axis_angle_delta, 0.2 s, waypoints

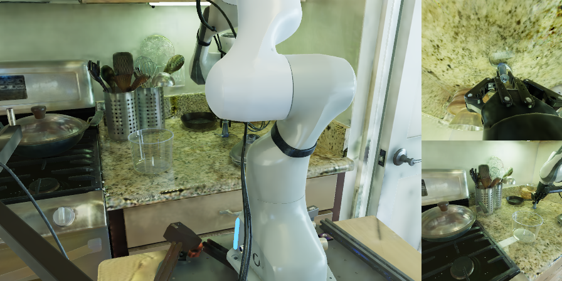R 675 -117 50, 28 -4 -96, 15 99 0, 28. Camera -550 274 475, 90 -25 -36, -27 -96 -1

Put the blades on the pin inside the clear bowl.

position: -1.5 2.0 3.5; gripper: 0.0
